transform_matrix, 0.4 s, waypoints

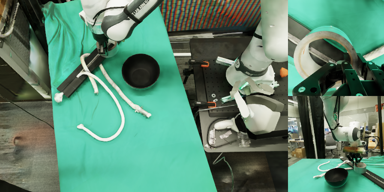R 640 -64 78, 1 -1 -100, -1 100 -1, 13. Camera 449 525 890, 1 -42 -91, -100 -3 0
matrix: -1.000 -0.012 0.014 0.640 -0.012 1.000 -0.009 -0.064 -0.014 -0.009 -1.000 0.078; gripper: 0.013

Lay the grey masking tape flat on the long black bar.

matrix: -0.999 -0.010 0.037 0.649 -0.011 1.000 -0.025 -0.064 -0.037 -0.025 -0.999 0.073; gripper: 0.000
